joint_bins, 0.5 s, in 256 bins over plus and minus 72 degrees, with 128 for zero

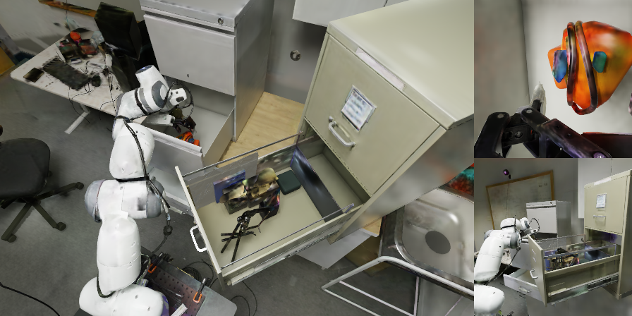R joints 16 34 16 -65 -29 90 28, 660 229 194, 7 -35 -93, -6 93 -35, 78. Camera 97 -348 1117, 50 28 -82, 49 -87 0

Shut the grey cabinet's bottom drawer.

129 129 127 130 128 127 128 255
